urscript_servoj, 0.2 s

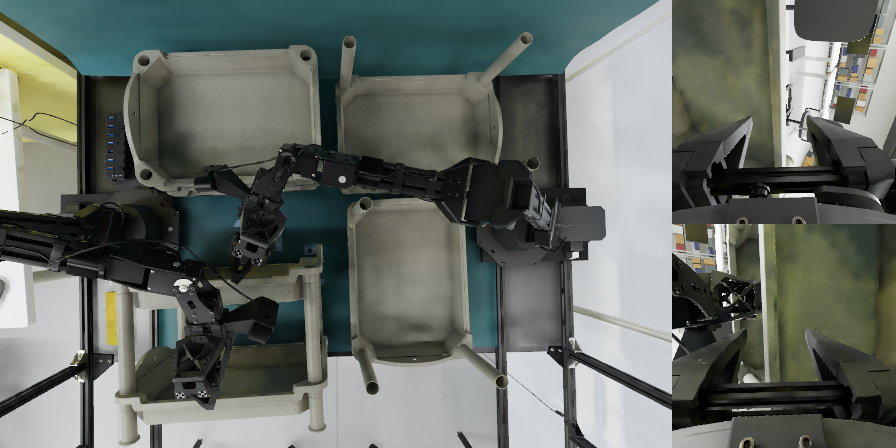R joints -11 40 -42 66 76 -3, -68 151 275, -80 46 -38, 42 0 -91, 57. L joints -15 -14 29 -68 68 6, -264 194 285, -90 -4 -42, -42 -2 91, 57. Camera -14 5 857, 3 -3 -100, -2 -100 3
servoj([-0.1902, 0.6913, -0.7399, 1.1591, 1.3239, -0.0441]) # right
rq_move(58) # right
servoj([-0.2545, -0.2430, 0.5001, -1.1936, 1.1916, 0.1031]) # left
rq_move(57) # left

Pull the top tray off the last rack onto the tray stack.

servoj([-0.1803, 0.6868, -0.7300, 1.1588, 1.3120, -0.0434]) # right
rq_move(57) # right
servoj([-0.2702, -0.2335, 0.5002, -1.1993, 1.1760, 0.1097]) # left
rq_move(55) # left
